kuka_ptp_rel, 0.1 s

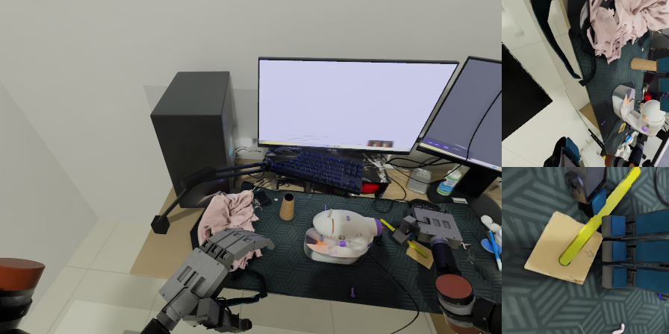R joints 118 -64 23 61 -54 -59 -64, 585 -524 4, -8 0 -100, -56 83 4, 7, tips -98 -73 130, -83 -86 116, -59 -103 113, -34 -119 110. L joints -121 -86 13 105 70 -70 72, 344 23 155, 0 -42 -91, 99 -10 5, 145, tips -105 36 147, -158 206 126, -127 222 126, -95 235 127. Torso joints 525. Base. Camera 128 1 743, 75 1 -66, 0 -100 -1

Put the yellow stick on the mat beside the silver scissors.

R: GRIP(10.3)
L: GRIP(144.5)
